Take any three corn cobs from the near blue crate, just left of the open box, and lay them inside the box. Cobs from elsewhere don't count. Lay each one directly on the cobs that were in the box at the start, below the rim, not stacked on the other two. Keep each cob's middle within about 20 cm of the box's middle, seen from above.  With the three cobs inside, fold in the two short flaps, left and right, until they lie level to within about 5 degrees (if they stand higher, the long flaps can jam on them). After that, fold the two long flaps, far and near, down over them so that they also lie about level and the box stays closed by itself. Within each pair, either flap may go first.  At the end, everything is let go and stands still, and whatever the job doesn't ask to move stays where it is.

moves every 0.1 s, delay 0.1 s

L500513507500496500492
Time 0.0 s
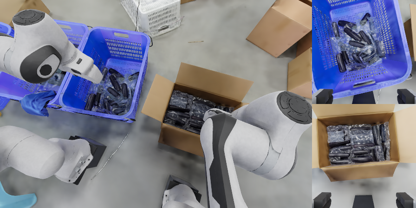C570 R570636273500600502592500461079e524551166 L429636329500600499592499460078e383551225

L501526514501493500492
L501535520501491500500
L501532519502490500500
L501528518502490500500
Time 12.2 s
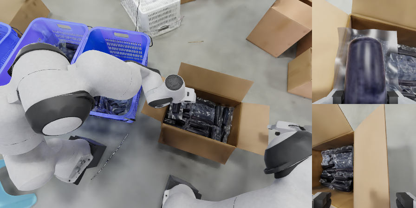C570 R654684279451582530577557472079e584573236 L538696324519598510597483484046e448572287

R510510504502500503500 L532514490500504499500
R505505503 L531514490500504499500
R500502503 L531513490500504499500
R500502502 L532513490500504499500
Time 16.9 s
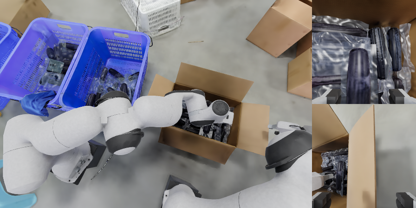C570 R657689281448580532576560473079e589579237 L591715302524597507592479468058e473616278

L477465506499494501512
L463454510499492501507
L456460510498491501500
L452469510498491501500
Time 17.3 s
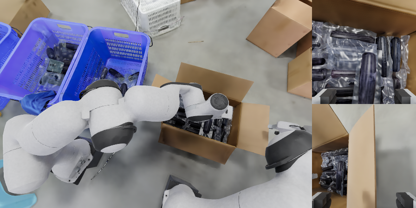C570 R657689281448580532576560473079e589579237 L581701306522597507595480477070e468598280

L452468511499490501500
L456470511499491502500
L460475508499492501500
L466482508499493501500
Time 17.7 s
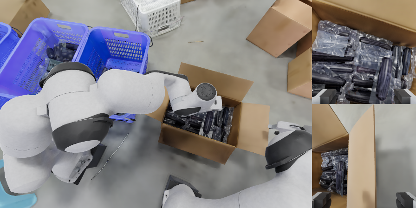C570 R657689281448580532576560473079e589579237 L563687310519598508598482491070e457578279

L468484508499494501500
L470484508499495501500
L469485508499495501500
L468487509499494501500
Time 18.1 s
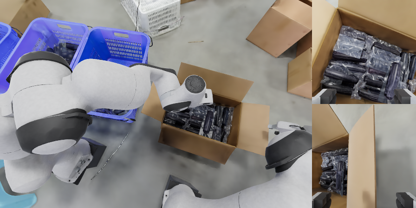C570 R657689281448580532576560473079e589579237 L548680315517598508599483501070e447567278

L468487508499494500500
L468488509499494500500
L467489509499494501500
L467491509499494501500
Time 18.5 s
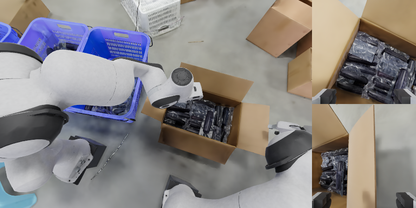C570 R657689281448580532576560473079e589579237 L536675318515599507598484510070e439560277

L467492508499494501500
L467493509499494500500
L467493510499495500500
L466495510499495501500
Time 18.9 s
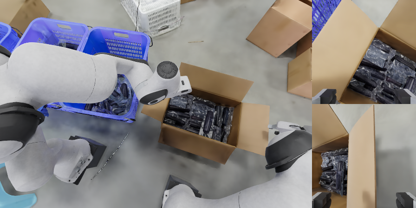C570 R657689281448580532576560473079e589579237 L522672322513599507597486519070e431555275

L466496509499494501500
L467498509499494501500
L467498510500494500500
L467500511500495500500
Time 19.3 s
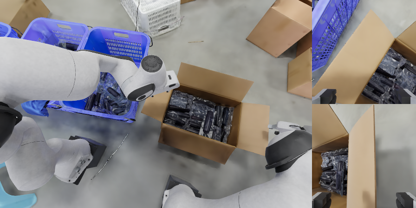C570 R657689281448580532576560473079e589579237 L508671327511599507595487528070e424551273

L466501510499495501500
L467502510499494501500
L467503510499494501500
L467505510499494500500
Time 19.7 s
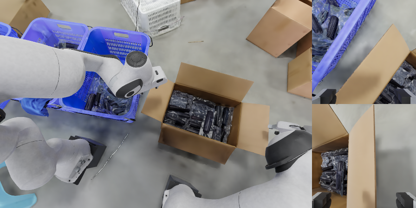C570 R657689281448580532576560473079e589579237 L494671331509599506593489536070e418549272

L468506511499495500500
L469507511499495500500
L469508510499494501500
L469510510500494501500
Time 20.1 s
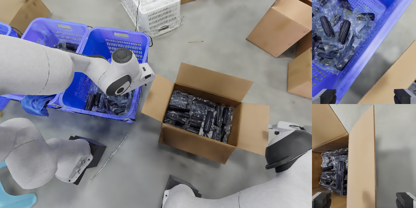C570 R657689281448580532576560473079e589579237 L479675336507600505589491545070e414548272

L469511511500495501500
L470513511499495501500
L470514511499494500500
L472516511499494500500
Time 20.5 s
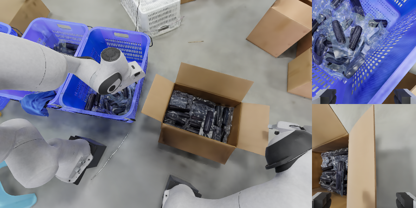C570 R657689281448580532576560473079e589579237 L466680341506600504584493553070e413548275

L472517511500495501500
L474519512499495501500
L474520512499495501500
L474521511499494500500
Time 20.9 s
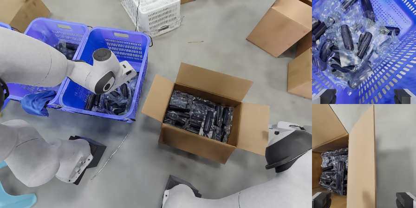C570 R657689281448580532576560473079e589579237 L455687345504600503580495559070e414550279

L476521511500494500500
L477523510500495501500
L478524510499495501500
L479525511499494501500
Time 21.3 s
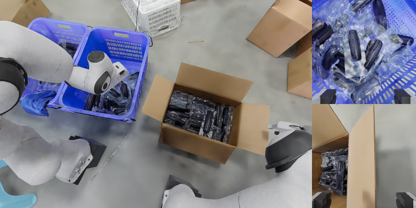C570 R657689281448580532576560473079e589579237 L445696349503600502575496566070e417554287

L479525511499494500500
L481527510500495500500
L484525509500495500500
L491516507500497501500
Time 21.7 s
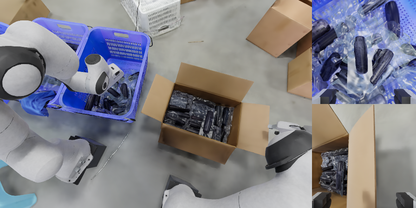C570 R657689281448580532576560473079e589579237 L436707353502600501569498573070e419560297

L495513505499498500500
L496512504499498500500
L492515504499497500500
L495512504
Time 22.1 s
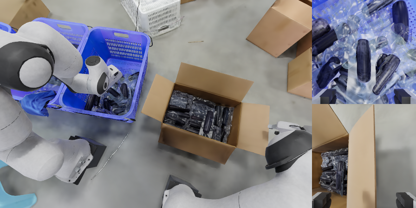C570 R657689281448580532576560473079e589579237 L432713354501600500566500575070e419564303

L498509503500499500500
L499505502
L499505502500499500500
L499506502501498500500
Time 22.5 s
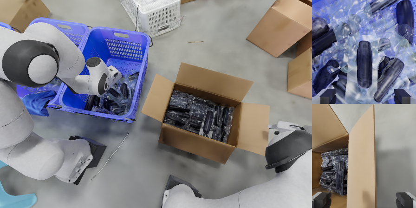C570 R657689281448579532576560473079e589579237 L431716355501600500564500577070e420567307

L498508502
L499509502
L500506501500499500500
L500502502
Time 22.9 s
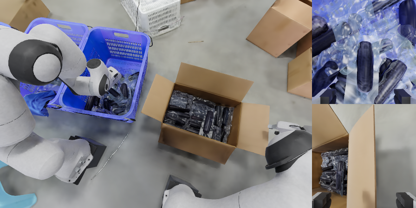C570 R657689281448579532576560473079e589579237 L430719355500600500563500578070e420569309

hold
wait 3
L498514503499500499500
L495529505
L492539507498501498500
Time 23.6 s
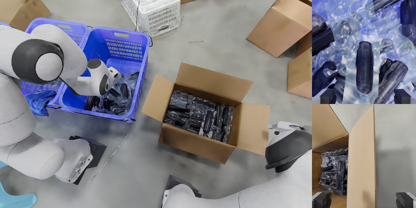C570 R657689281448579532576560473079e589579237 L430722356501600499562500578070e420572311

L494537507
L499530505
L500530503
L501525500
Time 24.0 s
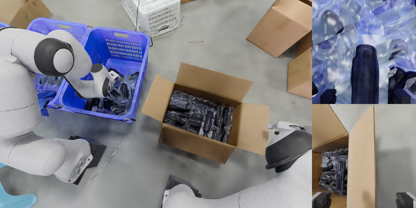C570 R657689281448579532576560473079e589579237 L428737358502600498563501578070e418584322

L500519502
L500508502
L500504501
L500501500500501499494
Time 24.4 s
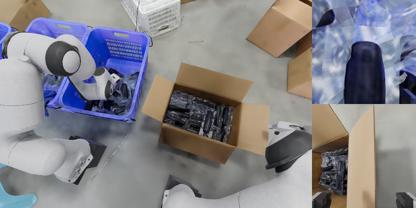C570 R657689281448579532576560473079e589579237 L428744358502600498563500578070e418591325

L500500500500501499494
L500500501500500500489
L500500500500500500489
L501500500500500500489
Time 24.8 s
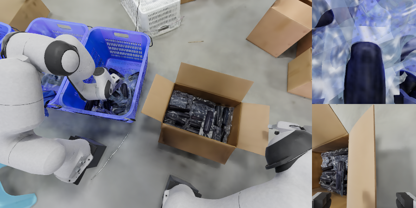C570 R657689281448579532576560473079e589579237 L428744358503600498563500577045e417591325

L500500500500500500489
L499500500500500500489
L499500500500500500489
L499500500500500500494
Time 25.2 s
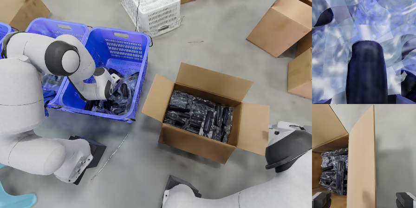C570 R657689281448579532576560473079e589579237 L428744358503600498563500577043e418591325

L500500500500500500494
L500489500500500500494
L500478500500500500504
L500462500
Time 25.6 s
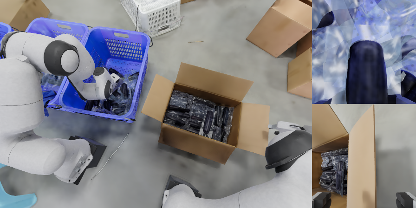C570 R657689281448579532576560473079e589579237 L428741358503600498563500577043e417589324

L500455499
L500472498
L500492497
L499505499
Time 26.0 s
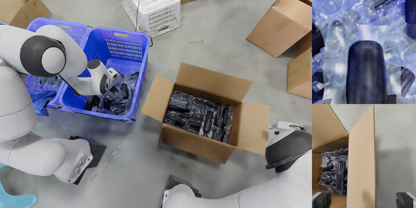C570 R657689281448579532576560473079e589579237 L428728358503600497564500577043e417577317

L500502501
L501497501
hold
hold
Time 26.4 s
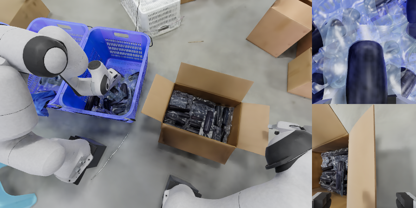C570 R657689281448579532576560473079e589579237 L428729358503600498563500577043e417577317

hold
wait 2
L505480498500503500500
L510460496500505500500
L520445491500507500500
